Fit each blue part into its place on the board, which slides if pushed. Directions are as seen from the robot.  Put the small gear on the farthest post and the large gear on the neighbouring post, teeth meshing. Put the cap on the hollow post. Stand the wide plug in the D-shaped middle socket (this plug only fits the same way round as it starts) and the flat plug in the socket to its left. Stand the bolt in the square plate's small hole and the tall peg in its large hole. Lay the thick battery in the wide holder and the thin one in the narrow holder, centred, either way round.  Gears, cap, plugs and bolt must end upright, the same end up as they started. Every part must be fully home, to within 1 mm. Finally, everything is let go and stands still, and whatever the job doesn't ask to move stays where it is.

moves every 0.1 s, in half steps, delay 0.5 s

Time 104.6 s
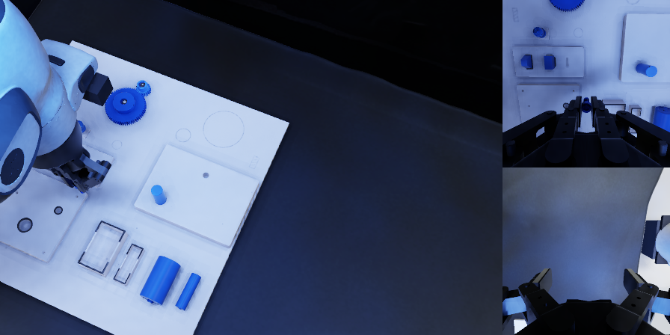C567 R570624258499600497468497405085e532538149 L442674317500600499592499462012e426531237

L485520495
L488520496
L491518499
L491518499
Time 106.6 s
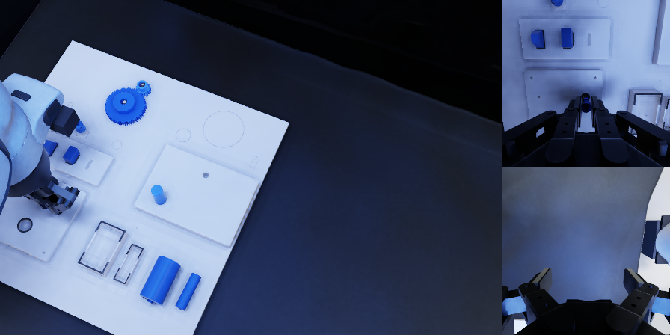C567 R570624258499600497468497405085e532538149 L434684314500600500592500461012e427532244

L502496499
L501496497
hold
hold
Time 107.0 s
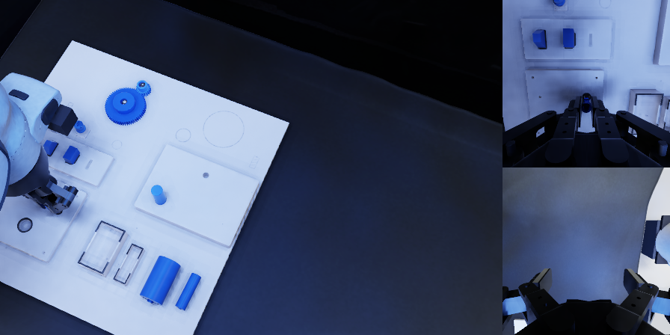C567 R570624258499600497468497405085e532538149 L434684314500600500592500461012e427532244

hold
L500500496
L500500496
L500500496
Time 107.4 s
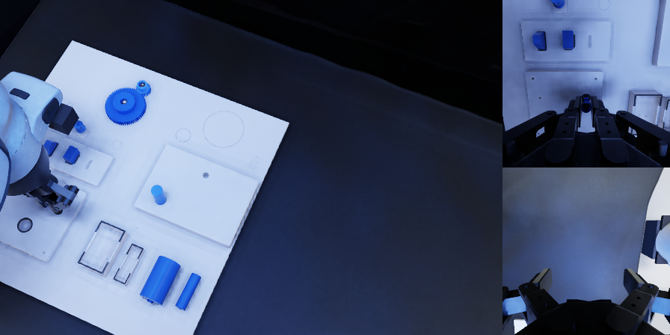C567 R570624258499600497468497405085e532538149 L435684315501600500592500461012e427532244

hold
hold
hold
L500504500
L499508503
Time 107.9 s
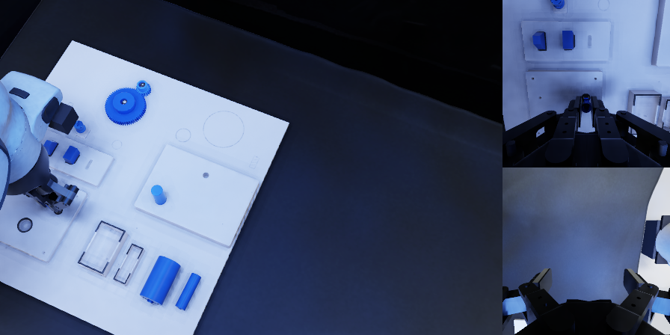C567 R570624258499600497468497405085e532538149 L435683314501600500592499461012e427532243

L499512503
L499514503
L499516503
L499518503
L500518504
L500520504
L498520505
L498520507
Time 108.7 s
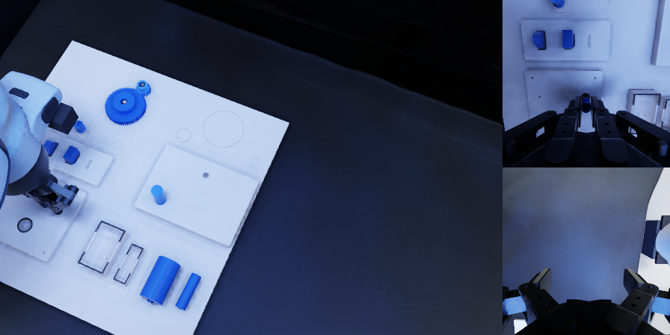C567 R570624258499600497468497405085e532538149 L435683314501600500592499462012e427532243

L497518508
L497516510
L497514510
L498514511
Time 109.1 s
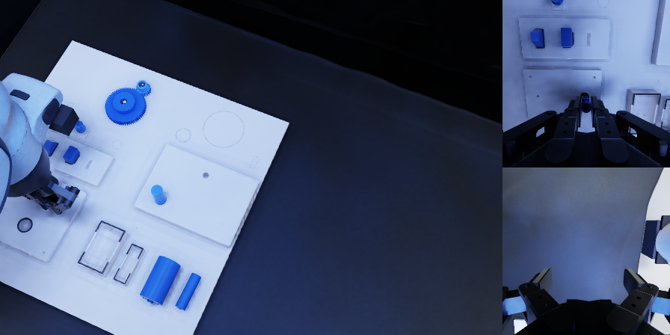C567 R570624258499600497468497405085e532538149 L435684314501600499593499462012e427532244

L498514511
L499514509
L498510507
L500510504
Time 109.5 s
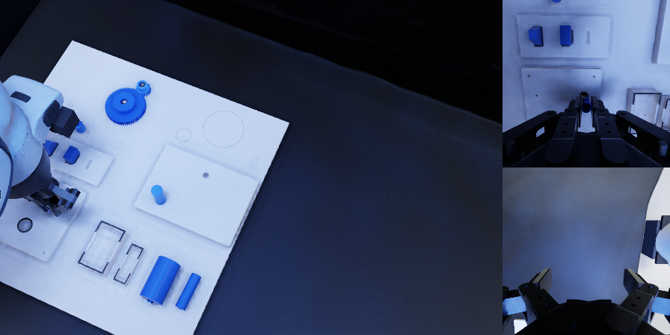C567 R570624258499600497468497405085e532538149 L435685314501600499593499462012e428532245

L500510504
L499508503
L500502500
L502496499
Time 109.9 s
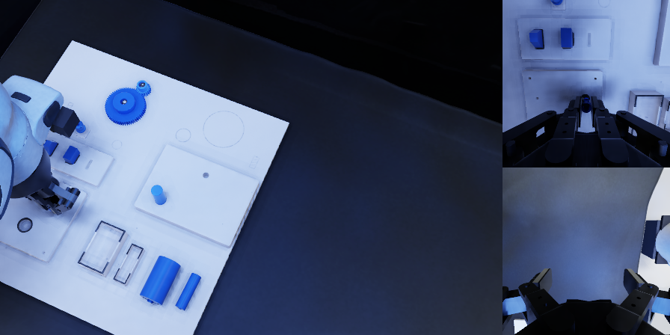C567 R570624258499600497468497405085e532538149 L435685314501600500592499461012e428533245

L500494500
L500492500
L501492502
L499492503
L499492503
L499492503
L499492503
L499492503
L498494501
L500494500
L499494498
L499496496
L499496496
L499496496
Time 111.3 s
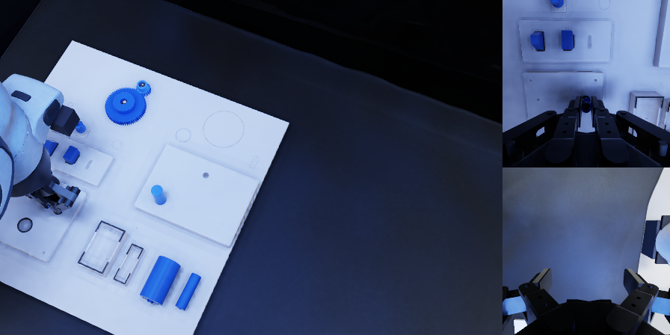C567 R570624258499600497468497405085e532538149 L435685315501600500592499461012e428533245

L499496498
L497496499
hold
hold
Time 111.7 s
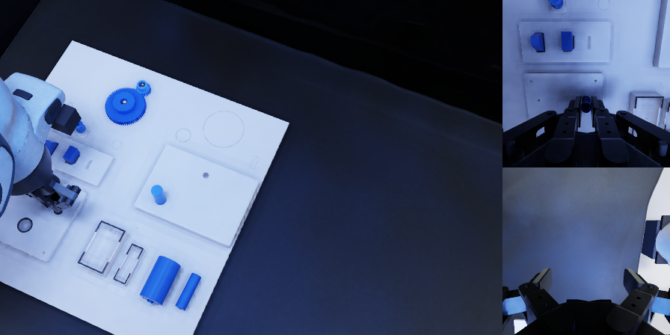C567 R570624258499600497468497405085e532538149 L435685315500600500592499461012e428533245

hold
hold
hold
hold
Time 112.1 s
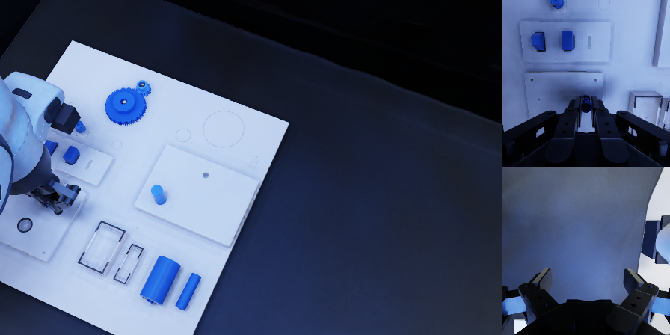C567 R570624258499600497468497405085e532538149 L435684315500600500592499461012e428532245

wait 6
L501500502
L501502502
L501504502
L501506502
L501508502
L501510504
L501512504
L501514504
L501514504
L501516504
L502516506
L502514506
L502514506
L502514506
L502512506
L503510503
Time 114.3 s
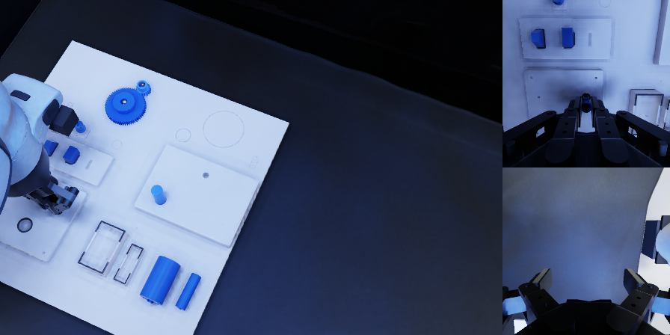C567 R570624258499600497468497405085e532538149 L434685314500600499592499461012e428533245

L503510503
L503510503
L503508503
L506506504
L507506506
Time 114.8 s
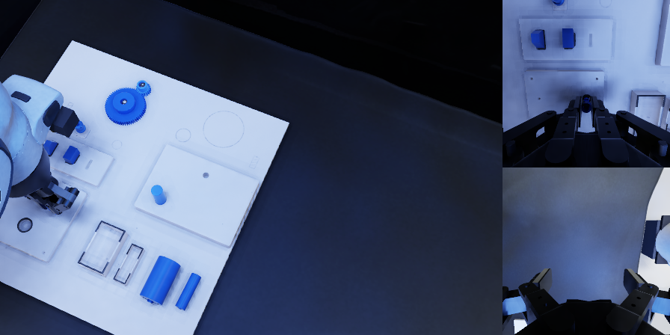C567 R570624258499600497468497405085e532538149 L434685314500600500592500461012e428533245

L507506506
L509506507
L509506507
L509506507
L507506508
L504508505
L500508500
L499506498
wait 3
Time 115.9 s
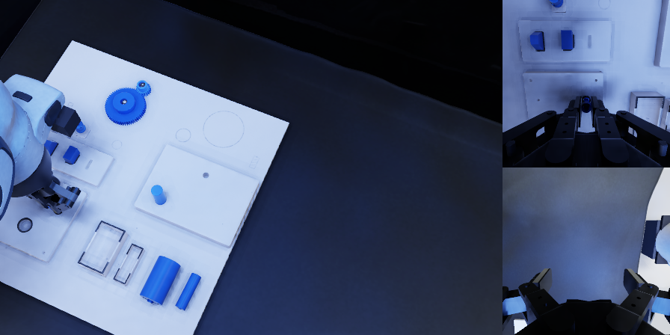C567 R570624258499600497468497405085e532538149 L435686315500600500592500461012e428533246

hold
hold
hold
hold
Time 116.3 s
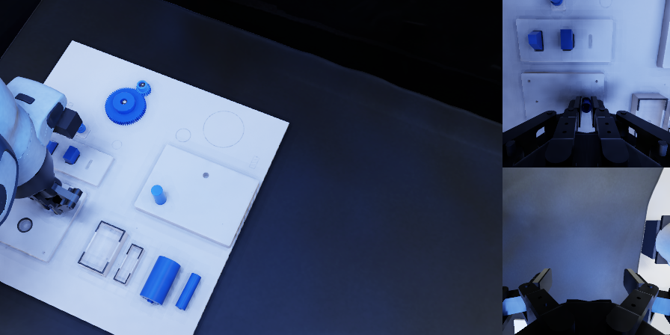C567 R570624258499600497468497405085e532538149 L435687315500600500592500461012e429533247

hold
hold
hold
hold
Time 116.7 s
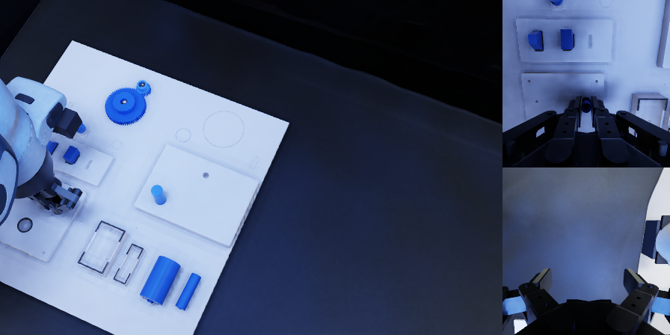C567 R570624258499600497468497405085e532538149 L435687315500600500592500461012e429533247

hold
hold
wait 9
L499504498
L500508500
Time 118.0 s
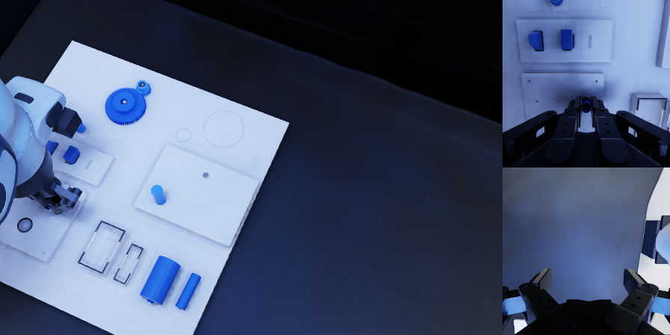C567 R570624258499600497468497405085e532538149 L435686315501600500592499461012e428533247

L500512500
L500514500
L500518500
L500522500
L500522500
L500522500
L500522500
L500520500
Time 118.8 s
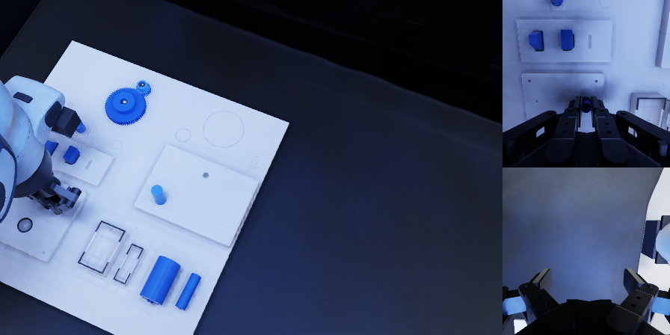C567 R570624258499600497468497405085e532538149 L435686315501600500592499461012e428533247

L500518500
L500514500
L500510500
L500510500
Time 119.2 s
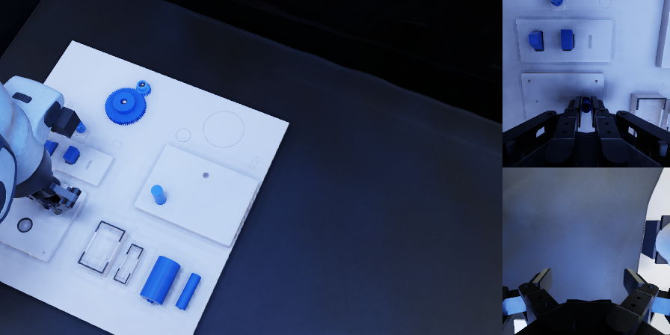C567 R570624258499600497468497405085e532538149 L435687315501600500592499461012e429533247

L500506500499500503514
L500502500499500503514
L500500500499500503514
L499496503501500502506
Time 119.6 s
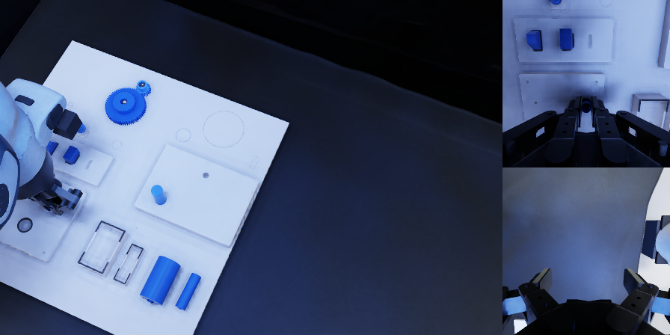C567 R570624258499600497468497405085e532538149 L435688315501600500592499461012e429534249

L500474506
L501456508
L501444508
L499436509
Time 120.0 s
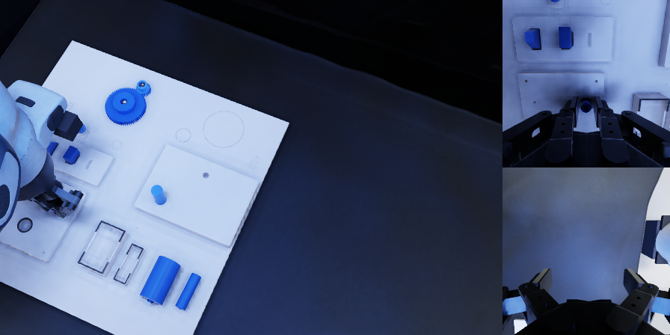C567 R570624258499600497468497405085e532538149 L435689314501600499592499461026e429534249

L500430511
L499428509
L514426510
L530424512
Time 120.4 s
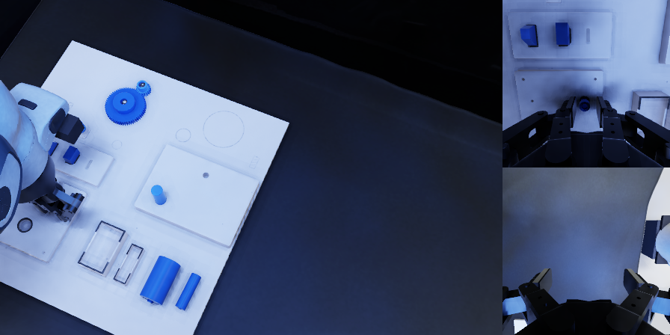C567 R570624258499600497468497405085e532538149 L435687314500600498592499460026e429533247

L557436515503498501506
L580450515503498503506
L578466513
L584476513
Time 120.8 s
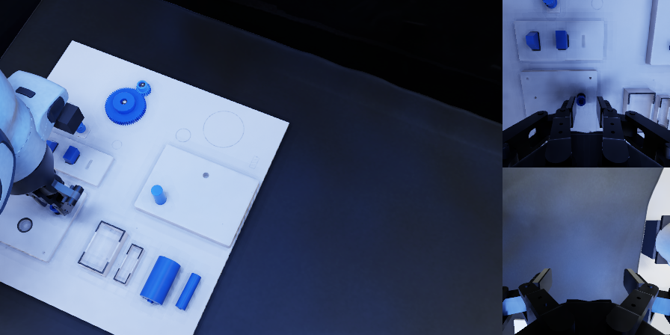C567 R570624258499600497468497405085e532538149 L437681314501600498592498460026e427532241

L584480518
L569484519
L570488521
L563490521
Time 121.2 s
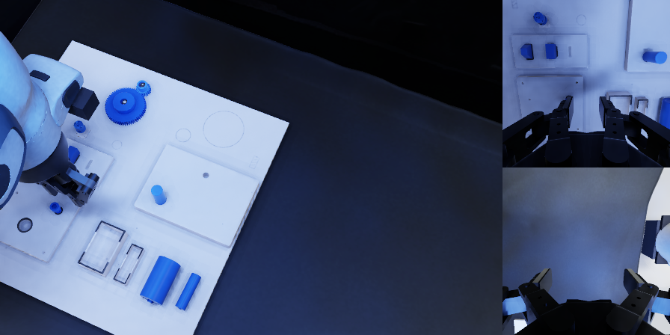C567 R570624258499600497468497405085e532538149 L446675315501600498592498460032e427531237

L556490519
L550492520
L543494518
L536494516
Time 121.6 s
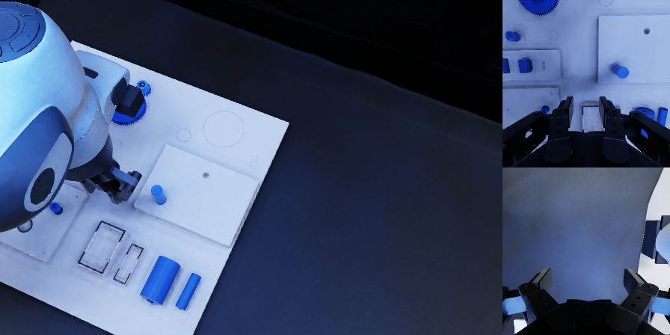C567 R570624258499600497468497405085e532538149 L459674316500600499591499459032e430531238

L529494515
L525494514
L523496515
L521498516
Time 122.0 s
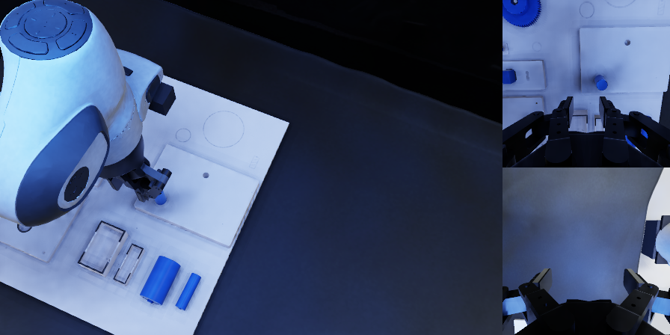C567 R570624258499600497468497405085e532538149 L465675317500600499591500459032e432532240

L519496516
L515498516
L513498517
L510496515504496499500
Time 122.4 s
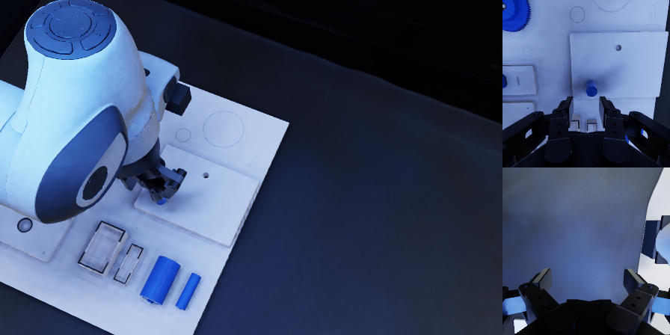C567 R570624258499600497468497405085e532538149 L469676317500600498591500459032e434532242

L508494516506496498500
L509490518506496498500
L509488518506496498500
L508488516506496498500
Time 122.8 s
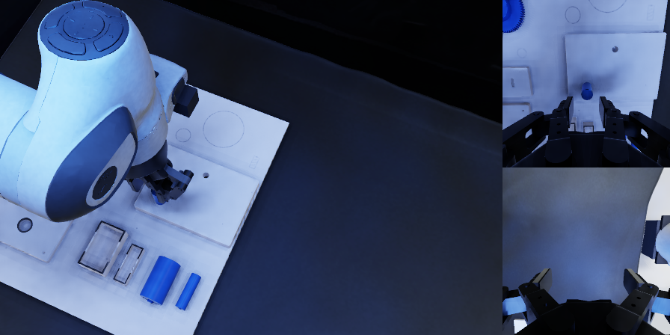C567 R570624258499600497468497405085e532538149 L470677317499600497591500459032e435533244

L508488516506496498500
L508488514
L504492509
L498494505
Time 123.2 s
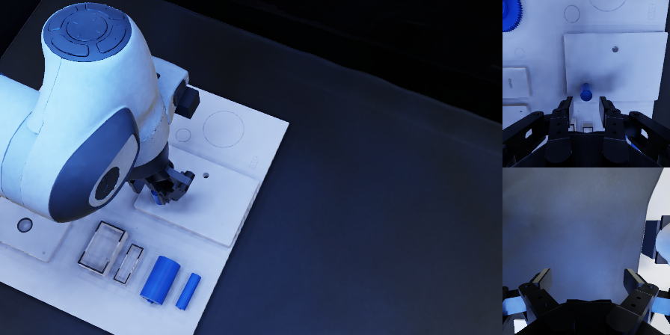C567 R570624258499600497468497405085e532538149 L470678317500600497591499460032e435533245

L494496502
L494498500
L496498500
hold
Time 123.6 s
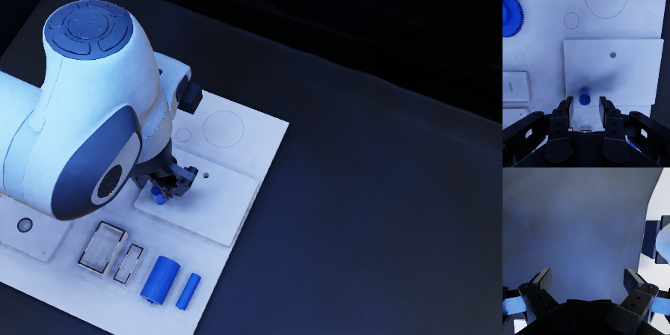C567 R570624258499600497468497405085e532538149 L472677319500600499592499461032e435533245

hold
hold
hold
hold
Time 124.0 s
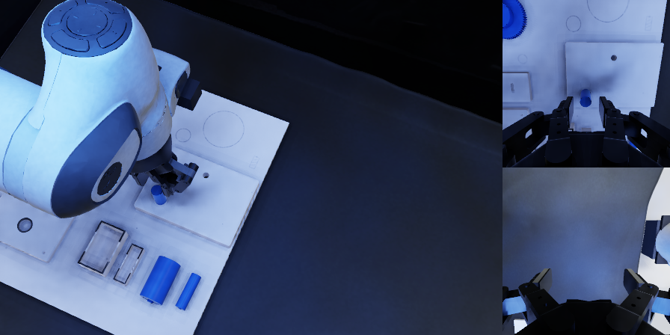C567 R570624258499600497468497405085e532538149 L471677319501600500592499461032e435533244

hold
hold
hold
hold
hold
L499500496
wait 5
L500508500
L498516501
L498526501
L501534502
L501538504
L502536506
L503536507
L504534509
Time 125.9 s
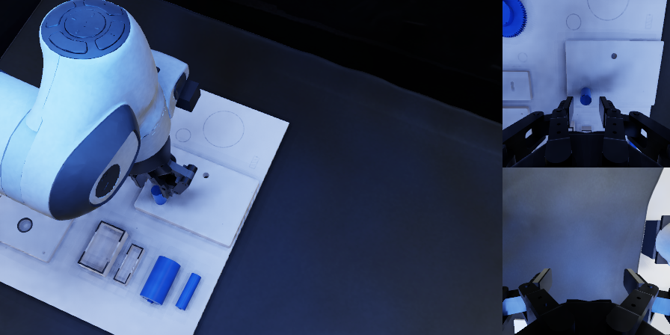C567 R570624258499600497468497405085e532538149 L471677318500600500592499461032e435533244

L504532509
L504530509
L504528509
L504522509
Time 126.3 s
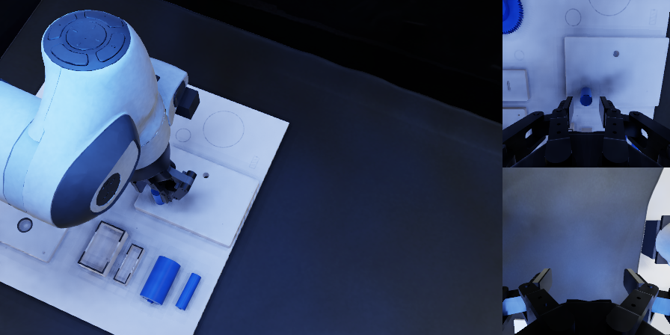C567 R570624258499600497468497405085e532538149 L470681317500600500592500461032e436534247

L504518509
L504516511
L506514511
L506514511
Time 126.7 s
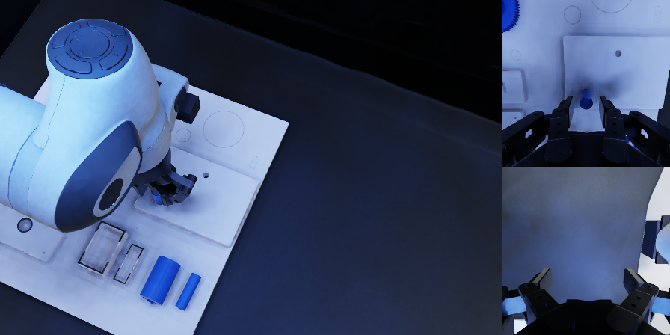C567 R570624258499600497468497405085e532538149 L470683317500600500592500461032e437534248

L504512509
L504510509
L503506507
L502502506
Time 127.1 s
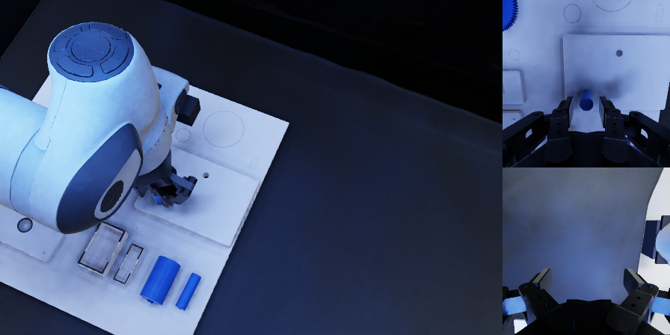C567 R570624258499600497468497405085e532538149 L470684317500600500592500461032e438535249

hold
hold
hold
L499496498
